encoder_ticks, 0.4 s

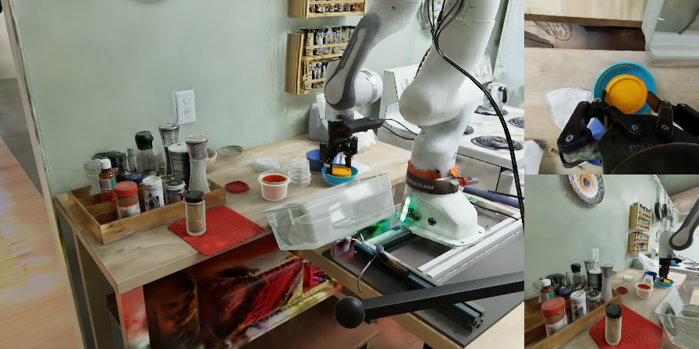R joints 1 -10 4 -170 4 156 1, 301 26 41, -8 1 -100, 1 100 1, 78. Camera -598 973 572, 75 -54 -39, -58 -81 0
2060,1936,2098,115,2095,3826,2062,78

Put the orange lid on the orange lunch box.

2053,1931,2102,105,2082,3835,2070,37
